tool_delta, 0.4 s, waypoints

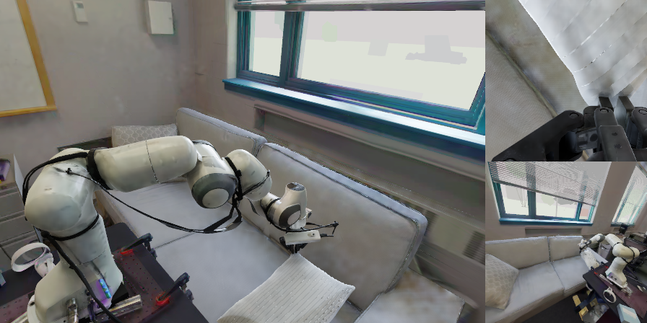R 249 871 871, 9 100 1, -99 9 -5, 6. Camera 1036, 1 44 90, 100 -3 0

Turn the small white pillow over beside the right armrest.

R498511543500490499494
